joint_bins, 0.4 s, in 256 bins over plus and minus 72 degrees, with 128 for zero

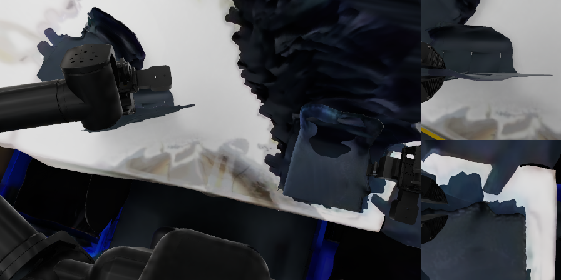R joints -68 -74 71 -89 53 -70 45, 390 -422 57, 10 0 -99, 0 100 0, 15. L joints 71 121 78 -127 44 88 -48, 400 279 162, 5 5 -100, -93 -36 -6, 9. Camera 161 6 992, 23 5 -97, 22 -98 0

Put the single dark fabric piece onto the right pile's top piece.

126 127 128 128 124 126 132 135 117 153 96 153 219 93 205 0
